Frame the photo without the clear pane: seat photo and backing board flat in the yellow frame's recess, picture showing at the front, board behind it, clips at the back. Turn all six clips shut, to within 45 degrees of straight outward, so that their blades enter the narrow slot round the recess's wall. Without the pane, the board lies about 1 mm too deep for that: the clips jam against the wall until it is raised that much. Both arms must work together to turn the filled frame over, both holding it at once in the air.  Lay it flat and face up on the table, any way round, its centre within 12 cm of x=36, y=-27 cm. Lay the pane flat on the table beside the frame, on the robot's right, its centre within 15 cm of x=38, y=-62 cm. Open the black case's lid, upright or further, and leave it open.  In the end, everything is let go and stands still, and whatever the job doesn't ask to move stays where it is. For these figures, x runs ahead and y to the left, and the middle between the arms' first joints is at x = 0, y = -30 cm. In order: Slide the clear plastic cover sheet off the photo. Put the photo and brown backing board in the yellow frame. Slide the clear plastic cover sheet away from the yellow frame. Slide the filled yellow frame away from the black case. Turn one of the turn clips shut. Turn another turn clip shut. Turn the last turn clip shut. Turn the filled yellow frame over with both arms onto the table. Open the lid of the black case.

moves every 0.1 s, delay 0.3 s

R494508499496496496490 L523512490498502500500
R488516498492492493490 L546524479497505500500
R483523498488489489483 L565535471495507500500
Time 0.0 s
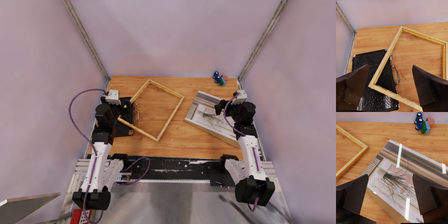C560 R577682368484532593598512513092 L433671369516517597598510482090

R482522497488487487489 L563536468496503500500
R483518498489487486483 L553532473497497499495
R485515498490487485490 L551532477498494499495
R485512499491487485483 L553532484498493498494
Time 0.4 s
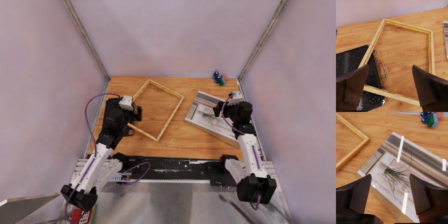C560 R574688367478541589598509520076 L452680362530523593594511467090

R485514499490487485489 L557529487499493496500
R486516499490487485483 L561525491500494494494
R486516499490487485490 L565523492501495492495
R486516499490487485483 L570520495501497490504
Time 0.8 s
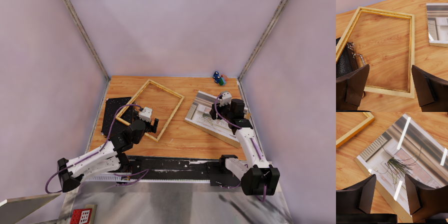C560 R567697366472556578594501533056 L474693351536531588590513458087

R486515499490487485490 L576513498501498488500
R486515499490487485483 L583506502501500485504
R486515499489487486490 L588504504500501485500
R486516500489486486483 L589507504500502486500
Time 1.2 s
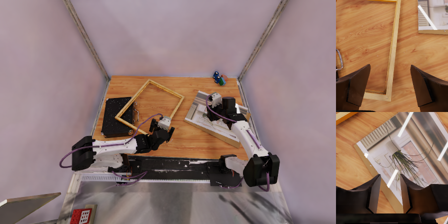C560 R563704365470568567589496544040 L490709346535539585588518456083

R486516500489486486489 L590509503499503487500
R486517499489486486492 L591512502498504488500
R486517498489486486500 L591514501498505489500
R486517498489487486500 L592515500497506491500
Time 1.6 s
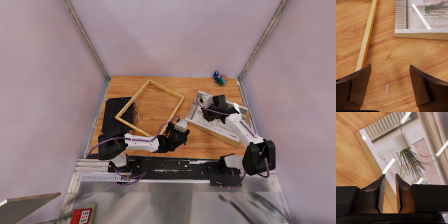C560 R556712365471581550580492559018 L517720345538540583587514453079

R486517498489487486500 L591516499497507492500
R486517498489486486500 L591517499496507493500
R487517497489486486500 L587520499496507495500
R487517497488486486500 L559513498496506497500
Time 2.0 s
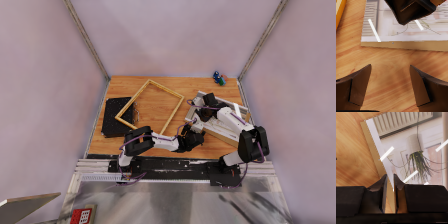C560 R551719364476590535570491571014 L543729346543541580585510449079

R487518496488486486500 L531506496497504499500
R492510498491490489500 L508498494498502500500
R498503497495494493500 L506493495
R503495498498497496500 L505493495
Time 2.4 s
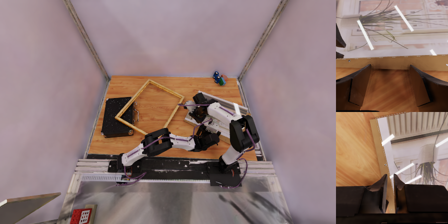C560 R545727363484596521558493581014 L567737347550541577583504444079

R503492500 L505493495
R502492501 L505493496
R501492502 L505493496
R501493502 L504492499
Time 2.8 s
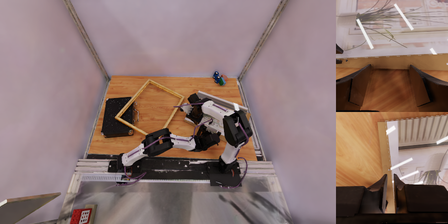C560 R544730363489598514553494585014 L567738347550542576583504444079

R501496501 L503493501
R501498499 L501495502
L501495502
L501495502
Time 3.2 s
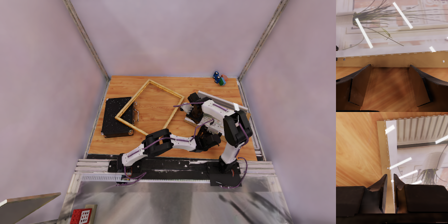C560 R544729363490599514552494585014 L568737345551543575582504442079

L501495502
L501495502
L501496502
L500496502
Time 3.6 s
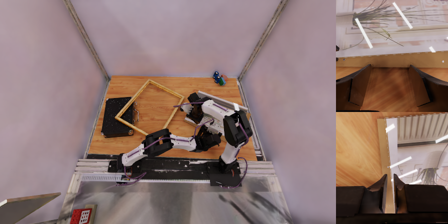C560 R544729363490599513552494585014 L568737345551543575582504442079

L500496502
L500497502
L500497502
L500497502
L500497501
L501497501
L501497500
L500497501
L500498500
L500498501
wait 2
R499509503 L500500503
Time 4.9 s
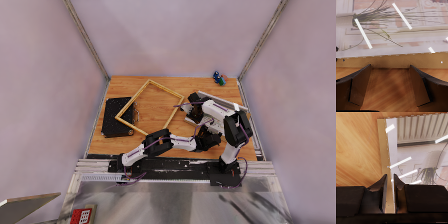C560 R544728363490599513552494585014 L568737345551542575582503442079

R499515504 L500501505
R499521505 L500503506
R500521502 L500503505
R502524498497501498500 L499508505
R503524496496501498500 L499512503
R504523495496501498500 L499514502
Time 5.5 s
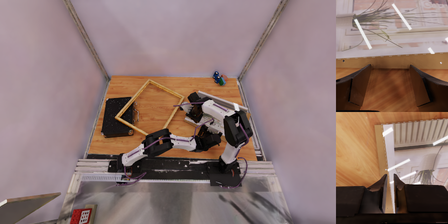C560 R543729365488598517552492585014 L569736346551542575582502443079

R504522494496500498500 L497518500
R504521494496500498500 L495522499499501503500
R504521494496501498500 L494526498499501504500
R504521494496501498500 L492529497499501505500
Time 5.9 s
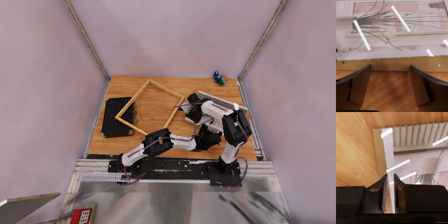C560 R543731366488598517552491585014 L570735346552540575582500443079

R504520494496501498500 L491531496499501506500
R504518494496501498500 L491531496499501507500
R504516494496501498500 L491530497499501507500
R504516494496501498500 L491529498499501507500
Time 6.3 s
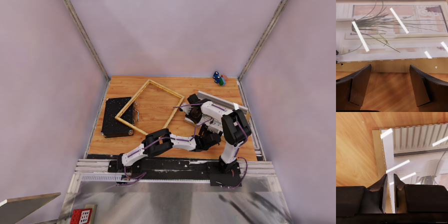C560 R543733366488598518552491585014 L570734347553538576582499443079

R505516493495501497500 L490530498499501507500
R504514493495501498500 L490530498499501507500
R503510495497500498500 L491528498499501507500
R503510495497500498500 L494523498499501506500
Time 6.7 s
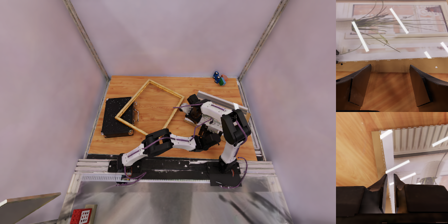C560 R543734366488598517552491585014 L570735347553538576582498443079

R503509495497500498500 L497517499499501504500
R503509495497500498500 L496516498498501504500
R503509495497501498500 L496516498498501504500
R503509495497501498500 L496516497498501504500
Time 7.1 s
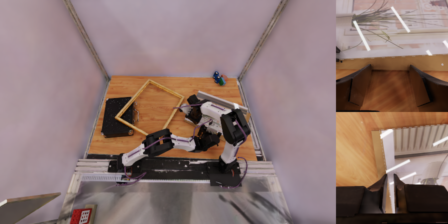C560 R543735365488598517552491585013 L569738346553539576582500443079

R503509495497500498500 L496515497498501504500
R503509495497500498500 L495515497498501504500
R503509495497500498500 L495514497498501504500
R503509495497500498500 L495514497497501504500
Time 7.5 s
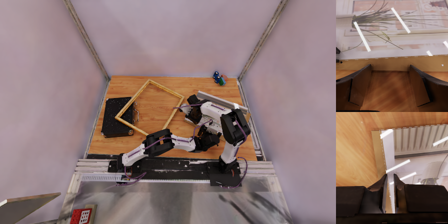C560 R543735365488598517552491585013 L569738347553538576582501443079

R503509495497500498500 L495514497497501504500
R503509495497500498500 L495514497497501504500
R503509495497501498500 L495514497497501504500
R503509495497500498500 L495514497498501504500
R503509495497500498500 L495514497498500504500
R503509495497500498500 L495514497497501504500
R503509495497500498500 L495514497497501504500
R504506496497500498500 L495514497497501504500
R505503498497500498500 L495514496497501504500
R506503500497500498500 L495514496498501504500
R507503503497500498500 L495514496497501504500
R507503505497500498500 L495514497497500504500
R508503508 L495514497497501504500
R509503511 L495514497497501504500
R511503514501500498500 L495514497497501504500
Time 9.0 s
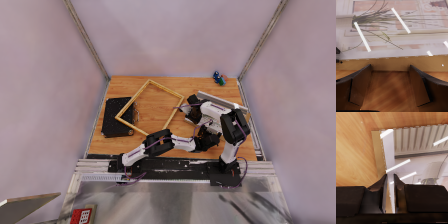C560 R543735365489598516552492585013 L569738347553538576582501443079

R513503518502499497500 L495514496497501504500
R514504521504499497500 L495514496497501504500
R515503524504499497500 L495514496497501504500
R516504525504499497500 L495514496497501504500
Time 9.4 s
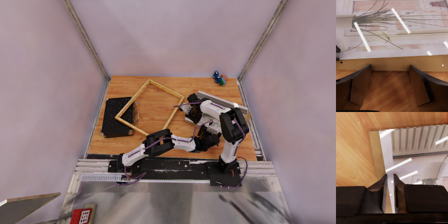C560 R543735366489598514552494585013 L569738347553538576582501443079

R515503524504499496500 L495514496497501504500
R514504522504499496500 L495514496497501504500
R513504521503499497500 L495515496497501504500
R513504521503499497500 L495514496497501504500
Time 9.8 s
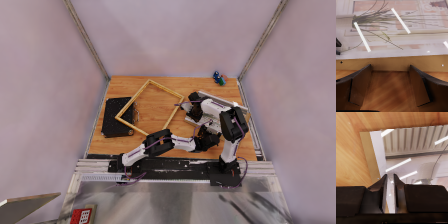C560 R545735370489598514552493585013 L569738347553538576582501443079

R514504522503499497500 L495514496497501504500
R513504520503499497500 L495514496497501504500
R511504517503499497500 L495514496497501504500
R510504514503499497500 L495514496497501504500
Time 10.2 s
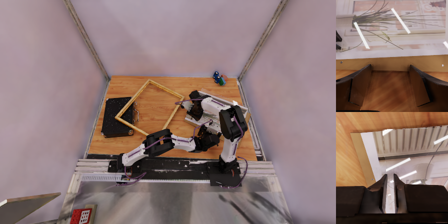C560 R546735372490598515552493585013 L569738347553538576582501443079

R509504513503499497500 L495514496497501504500
R509503513503499497500 L495514496497501504500
R509503513503499497500 L495514496497501504500
R509503513503499498500 L495514496497501504500
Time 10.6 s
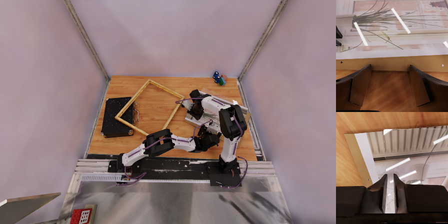C560 R547735374490598515552493585013 L569738347553538576582501443079

R509503513503499498500 L494514496497501504500
R509503513503499497500 L495514496497501504500
R509503513503499497500 L495514496497501504500
R509503512503499497500 L495514496497501504500
R509503513503499498500 L495514496497501504500
R509503513503499498500 L495514496497501504500
R509503513503499498500 L495514496497501504500
R506497507503499498500 L496506498497501504500
R502491501503499498500 L497498500497501504500
R503483501503499497500 L496491498497501504500
R503474502503500497500 L494483495497501504500
R526465504501501497500 L492478492495495495505
R547455507499501496500 L490473488493490486500
R566455510 L488470487491484477504
R579458511500500498500 L491465488491481471500
R580466507499498499494 L494461489491479467500
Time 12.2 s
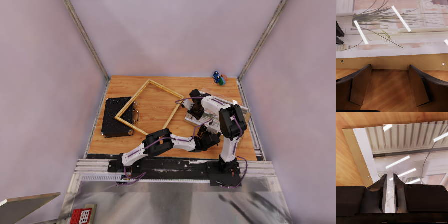C560 R550733373493599513552493585013 L568738346552540576583500444077

R576471506499495499494 L497461489491479465500
R573475507499494499495 L499463491491479463505
R572480507499493500500 L501464492491479463500
R572486507498493500500 L503467493492479462504
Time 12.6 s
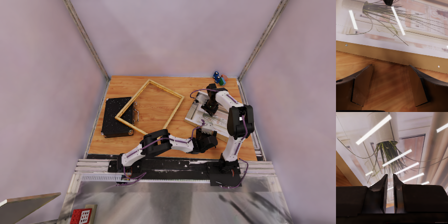C560 R575727377497599511558493581008 L565737344546538580589479459074

R573491506497494501500 L505468493492480462500
R572494505496494501496 L506471492491481462500
R571493506497494501500 L507474492491481462500
R570495506497494501500 L506478495491480462500
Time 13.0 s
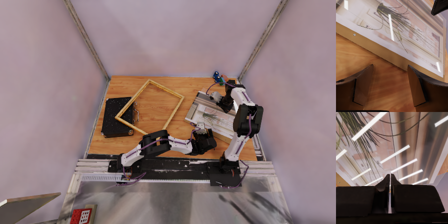C560 R600723380499599510558492581003 L564734345538532587586452480069

R570497505496494501500 L506481497492479463500
R568505503495495500500 L507485500492479464500
R565513501493495500500 L508488501492480464500
R541509497494495500500 L506489500494486474500
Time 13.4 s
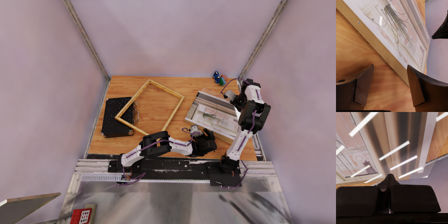C560 R624725383500600508559494581000 L564731344531530590568427500068

R519500495495495500500 L504489499497491484500
R502490493497496501500 L503489497499496492500
R498483497499496500500 L504489497500498497500
R498483499500497500500 L504489497
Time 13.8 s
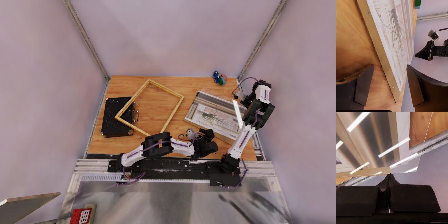C560 R644732385501600503559497581000 L566730346524528593542411517068

R499483500 L505489497
R499485500 L504489496
R498489500 L504489497
R498493499 L504490497
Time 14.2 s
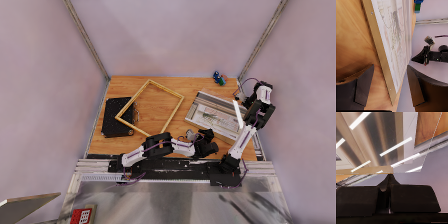C560 R645732383500600501557500582000 L565730346522529593538409519068

R499494500 L504490498
R500494501 L503490500501500497500
R500494502 L502490502501500497500
R501494502 L502490503501500497500
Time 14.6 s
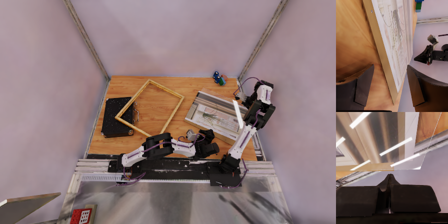C560 R644730383499600500556501583000 L566730345522529593540410519068

R501495502 L502490503501500497500
R501497501 L502491503501500497500
L502491503501500497500
L502491503500499496500
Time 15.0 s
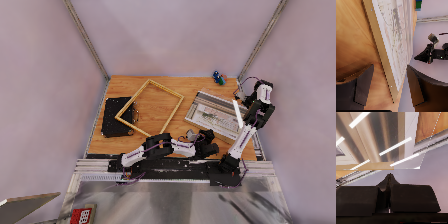C560 R644729383499600500556500583000 L566730344522529593540410519068

L501492503500499497500
L500493502
L500494502
L500494501
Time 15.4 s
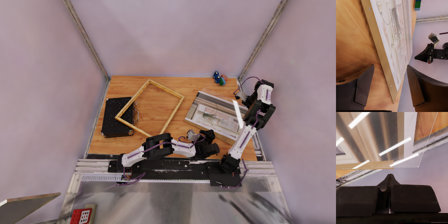C560 R644729383500600501556499583000 L566729344523529593540410518068

L500494501
L500494500
L501494500
L500496500
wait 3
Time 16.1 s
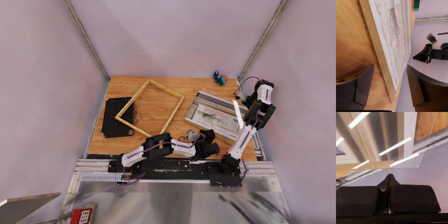C560 R644729383500600501556499583000 L567728344523528593538409518068

hold
R502510496500495500500
R504518493500491500500
R504522493500491500500
R505520498501494499500
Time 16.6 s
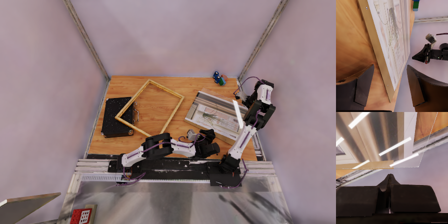C560 R644729383500600501556499583000 L567727344523528593537409518068

R505518501500497500500
R504519500499498501500
R503516498
R502520496497500502500 L501503501
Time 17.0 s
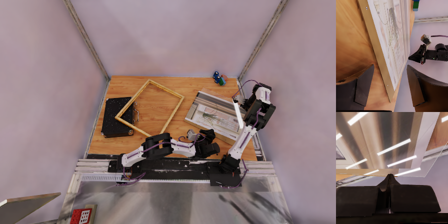C560 R643734381498600499550502587000 L567727344523528593537409518068

R501523494496500503500 L501505501500501499500
R500527492495500503500 L502506502
R499530491493500504500 L503508502
R498532490493500504500 L502510503500500500500
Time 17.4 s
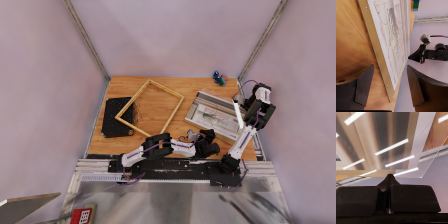C560 R644735383500600501549499587000 L567727344523528593537409518068

R499530490493500504500 L501513504
R499527491494500504500 L500515505
R499525492495500503500 L501516505499500501500
R500523492495500503500 L501516506
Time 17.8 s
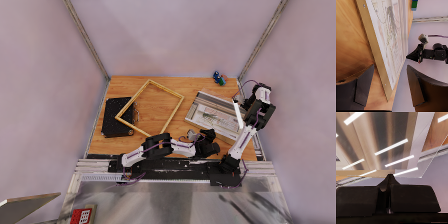C560 R644735383500600501548499587000 L568726344524527593535408518068

R500523492495500503500 L502517504
R500523492495500503500 L502516503
R500523492495500503500 L502516502
R500523492495500503500 L502516502
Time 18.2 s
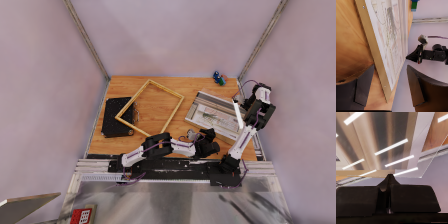C560 R644735383500600501548499587000 L567726345523527593534408519068

R500523492495500503500 L502516502
R499522492495500503500 L502515502
R499522492495500503500 L501513501
R499522492495500503500 L501506500
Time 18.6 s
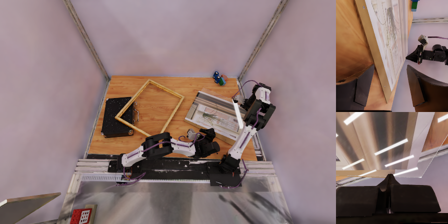C560 R644735383500600501548499588000 L568727346523528593534408519068

R499522492495500503500 L500502500
R499522492495500503500 L499502500
R499522492495500503500 L499502500
R499522492495500503500 L499502500
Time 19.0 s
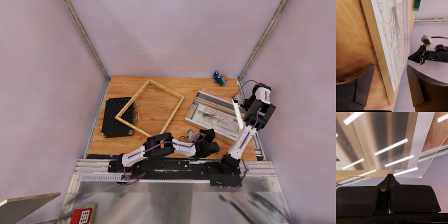C560 R644735383500600501548499588000 L568730346523528593534408519068

R499522492495500503500 L499502500
R499522492495500503500 L499502500
R500522492495500503500 L499502500
R500522492495500503500 L499502500
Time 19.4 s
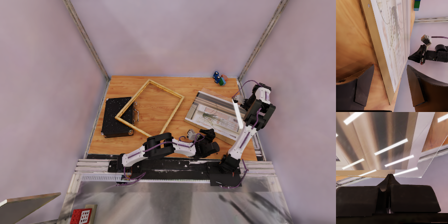C560 R644735383500600501548499588000 L568730346524528593534408519068

R499522492495500503500 L499502500
R499522492495501503500 L499502500
R500500500500500500500 L500500500
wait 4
R500510497498500501500
R500516494496500502500
R500521493495501503500
R500523492495501503500
R499526491494501504500
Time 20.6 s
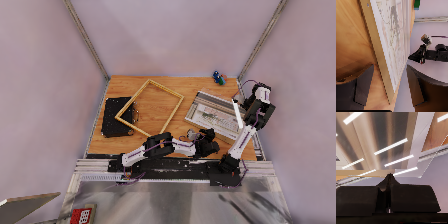C560 R644735383500600501548499588000 L568730346524528593535408519068

R499529491493501504500
R498532490493500504500
R498531490493501504500
R498526491494501504500
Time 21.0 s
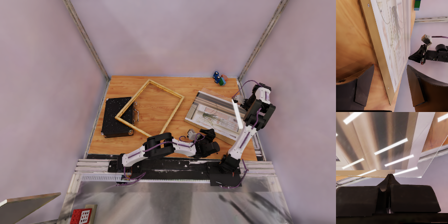C560 R644735383500600501548499588000 L568730346524528593535408519068

R498522491495501503500
R499520492496501503500
R499518492496501503500
R499518492496501503500
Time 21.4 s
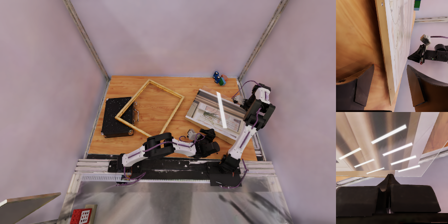C560 R644736383500600500548500588000 L568730346524528593535408519068

R499518492496501503500
R499518492496501503500
R499518492496501503500
R499518492496501503500
R499518492496501503500
R499518492496501503500
R499518492496501503500
R499518492496501503500
R499518492496501503500
R499518492496501503500
R499518492496501503500
R499518492496501503500
R499518492496501503500 L500500502500500499500
R499518492496501503500 L501500504500499498500
R499518492496501503500 L504499510500499497500
R499518492496501503500 L506499515499498495500
R499518492496501503500 L510498521499498494500
R499518492496501503500 L513497524499498493500
R499518492496501503500 L515496522498499492500
R499518492496501503500 L515496519498500492500
R499518492496501503500 L514495514499500493500
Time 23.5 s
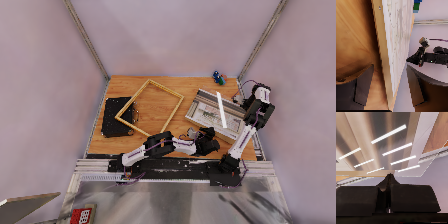C560 R644736383500600500548500588000 L569730350522528593533408520067

R499518492496501503500 L513495512499501493500
R499518492496501503500 L513495510499501494500
R499518492496501503500 L512495510499501494500
R499518492496501503500 L512495510499501494500
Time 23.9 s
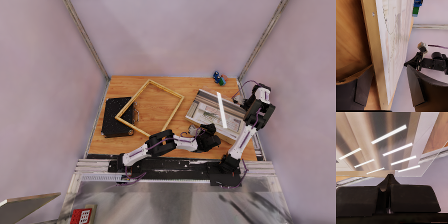C560 R644736383500600500548500588000 L571730356521528594529407522067

R499518492496501503500 L510495508499501494500
R499518492496501503500 L510495507500501495500
R499518492496501503500 L510495506500501495500
R499518492496501503500 L510495505500501495500
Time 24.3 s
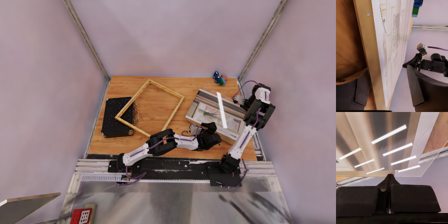C560 R644736383500600500548500588000 L573730358521529593528407523067

R499518492496501503500 L508495504500501495500
R499518492496501503500 L507495503500501495500
R499518492496501503500 L507495503500501496500
R499518492496501503500 L507495503500501496500
